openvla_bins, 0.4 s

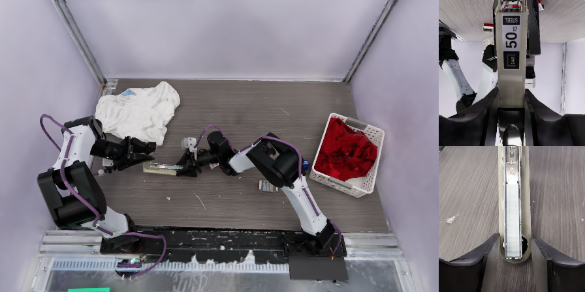R -155 87 1007, -97 23 6, -16 -82 54, 37. L -230 29 882, 71 27 66, -14 -86 50, 25. Camera 948, -1 -50 -86

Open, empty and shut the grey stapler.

128 128 128 128 128 127 92 129 127 127 128 128 128 0
